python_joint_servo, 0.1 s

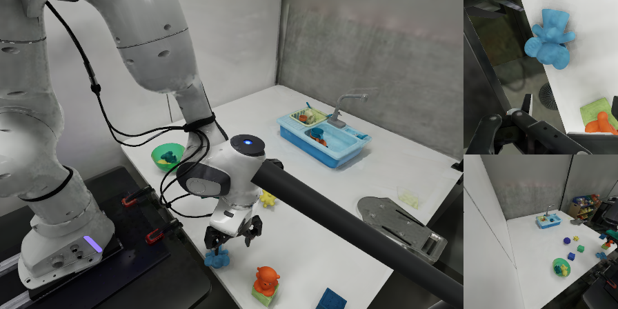R joints -24 18 -15 -151 6 162 68, 292 -269 131, -10 3 -99, 93 -35 -11, 88. Camera 62 -545 752, 50 60 -63, 77 -64 0
arm.servo_j([-0.417, 0.306, -0.267, -2.628, 0.101, 2.829, 1.181])
arm.gripper.move(0.088)

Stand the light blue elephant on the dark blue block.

arm.servo_j([-0.429, 0.318, -0.244, -2.604, 0.218, 2.759, 1.294])
